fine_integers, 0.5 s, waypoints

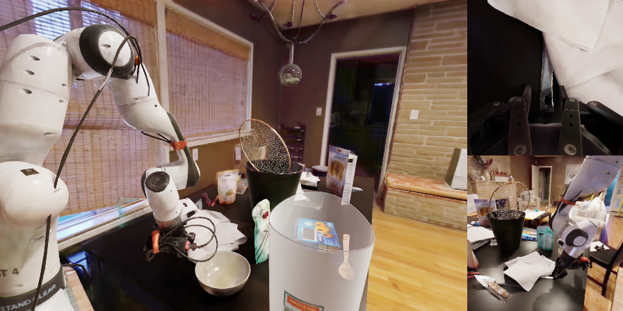R 403 64 19, 33 25 -91, 61 -79 0, 39. Camera -6 -596 531, 71 68 -20, 70 -72 2
40340,6363,1925,-27854,-9557,-6097,3853

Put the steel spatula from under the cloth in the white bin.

40291,6447,572,-27846,-9555,-6102,3901
